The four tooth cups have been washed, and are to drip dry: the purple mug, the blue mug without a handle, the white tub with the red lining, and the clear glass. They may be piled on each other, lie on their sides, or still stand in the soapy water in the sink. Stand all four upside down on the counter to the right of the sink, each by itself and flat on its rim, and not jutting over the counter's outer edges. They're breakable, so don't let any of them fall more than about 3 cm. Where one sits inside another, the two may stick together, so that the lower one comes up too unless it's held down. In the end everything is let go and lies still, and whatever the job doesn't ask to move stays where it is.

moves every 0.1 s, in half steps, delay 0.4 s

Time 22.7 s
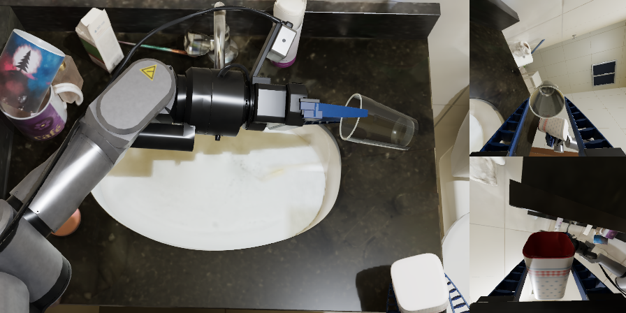C571 R563722284481492598404521483068e586682171 L543704336598518501518405475066e437681284

R499512512501502508490 L504498500
R499510510501500508490 L504498498496498498490
R499508508503500508490
R499508508503500508490 L500498498498500496490
R499510510501500506490
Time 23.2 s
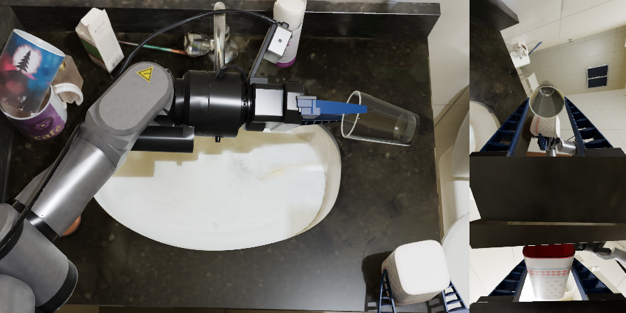C571 R562726288484490598401507485068e584688175 L543704337599515502515404478066e438682283

R499508510501500506490
R499504506
hold
hold
hold
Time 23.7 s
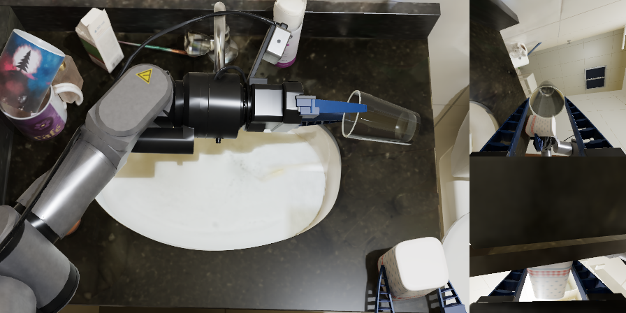C571 R562729290485488598401502485068e584691177 L543704337599513502513403480066e439683283

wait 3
R500498500500500500522
R500500500500500500522
R500500500500500500516
hold
R504486474500498496500
